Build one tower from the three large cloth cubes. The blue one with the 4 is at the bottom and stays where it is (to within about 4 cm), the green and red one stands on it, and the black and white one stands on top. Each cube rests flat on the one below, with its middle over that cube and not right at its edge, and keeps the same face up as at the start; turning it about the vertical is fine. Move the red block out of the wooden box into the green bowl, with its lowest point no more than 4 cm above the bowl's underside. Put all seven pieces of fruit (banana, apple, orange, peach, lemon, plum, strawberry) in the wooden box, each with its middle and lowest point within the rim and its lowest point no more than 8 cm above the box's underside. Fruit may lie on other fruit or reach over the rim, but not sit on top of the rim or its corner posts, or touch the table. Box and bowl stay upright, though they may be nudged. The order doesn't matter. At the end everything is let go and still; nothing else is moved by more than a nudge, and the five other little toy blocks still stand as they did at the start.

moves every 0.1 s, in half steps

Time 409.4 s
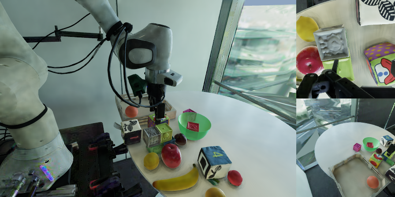C528 R510587371501600502477499597085e420450342

R611502344496478501500
R615512343495478503500
R615518345495478503500
R618528347495478505500
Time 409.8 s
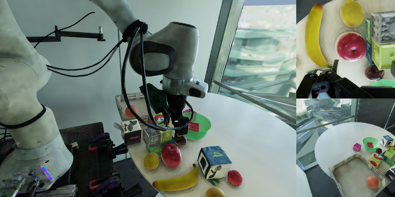C528 R524586348502600502468499595085e428451339

R620534346495480505500
R620544346495480505500
R620554348495482505500
R615562360497484505500
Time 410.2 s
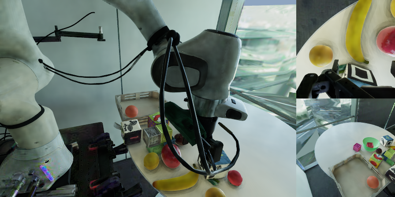C528 R537588328502600500461500592085e440454337

R611568369499486504500
R592564402499490504500
R576556429499492504500
R552542461499494504500
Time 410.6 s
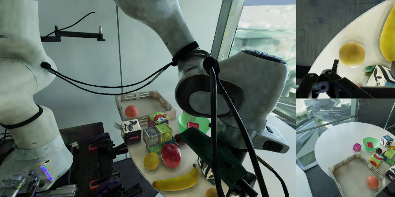C528 R549596310501600499456501590085e454460333

R535528483
R523518494
R518512496
R516510496
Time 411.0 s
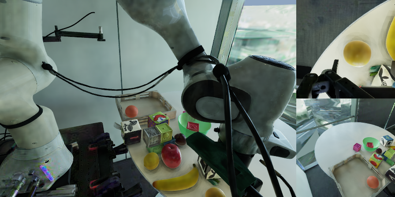C528 R551597309501600499456501590085e457462333

R514512497
R512512497
R510512498
R505508497
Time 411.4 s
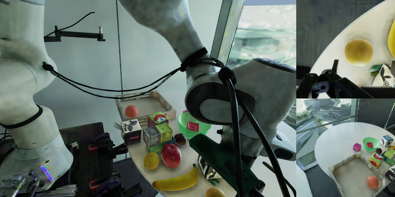C528 R552598309500600500455500589085e459463333

hold
hold
R498496499
R498496500
